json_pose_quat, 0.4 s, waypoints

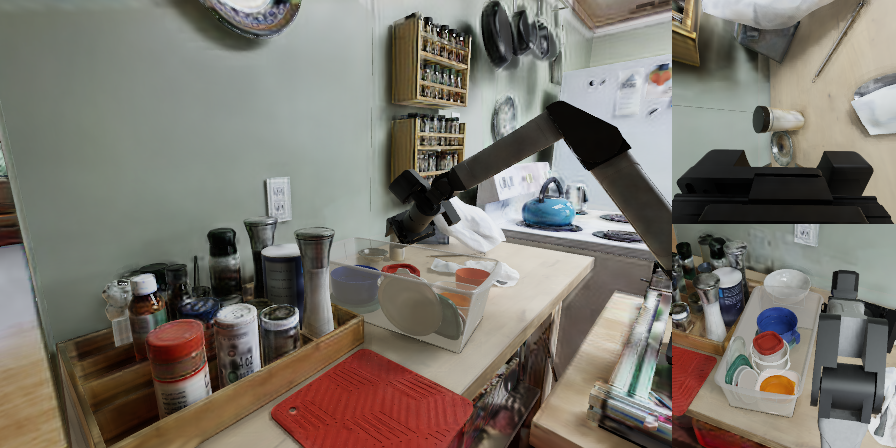R 578 87 81, 68 -47 -56, -63 3 -78, 36. Camera 23 757 312, 74 -64 -21, -65 -76 -2
{"arm": {"position": [0.578, 0.087, 0.081], "rotation": [0.144, -0.535, 0.704, -0.444], "gripper": 0.036}}

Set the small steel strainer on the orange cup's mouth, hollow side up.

{"arm": {"position": [0.612, 0.082, 0.026], "rotation": [0.123, -0.529, 0.708, -0.451]}}
